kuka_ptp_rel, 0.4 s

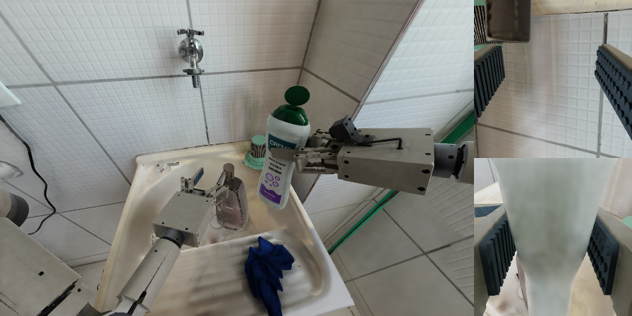R joints 75 65 129 107 -34 -15 -25, 612 -93 242, 59 70 -41, 76 -64 0, 34. L joints -53 101 29 -113 -22 96 53, 651 64 115, 94 -22 -25, 22 97 0, 53. Base. Camera 377 -2 445, 71 0 -70, 0 -100 0

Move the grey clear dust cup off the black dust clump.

R: GRIP(0.0)
L: PTP_REL {A1 2.22, A2 -1.88, A3 -0.98, A4 -1.55, A5 2.26, A6 1.77, A7 1.80}
L: GRIP(53.8)
